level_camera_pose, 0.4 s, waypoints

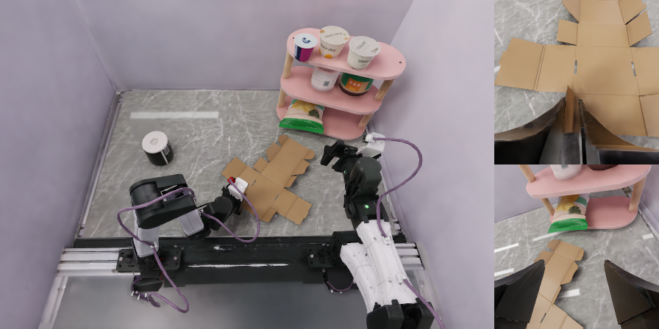R 314 711 475, 7 16 98, 96 24 -11, 87. L 6 911 412, 53 29 80, 83 0 -55, 18. Camera 949, 2 86 51, 100 -3 0
R578678369507516598596524489087 L501728353553529580583500445018

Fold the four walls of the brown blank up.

R578678369506517598597524490087 L501729351552530580584501446000
